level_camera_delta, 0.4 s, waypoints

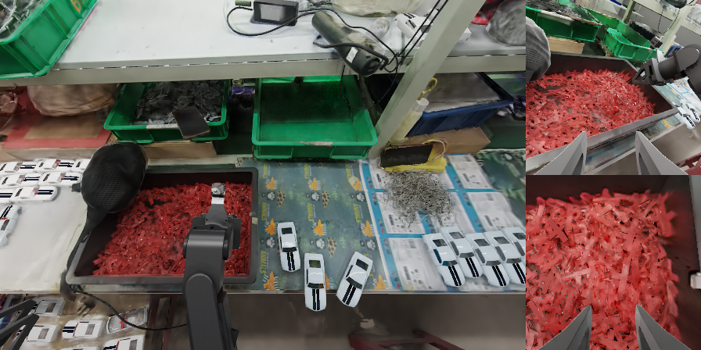R -120 525 181, -7 83 55, 99 10 -3, 34. L -415 421 -11, 60 17 78, 77 -38 -51, 38. Camera 634, -3 85 52, 100 4 0

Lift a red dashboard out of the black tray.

R504523519493524491502 L500500500500500500501
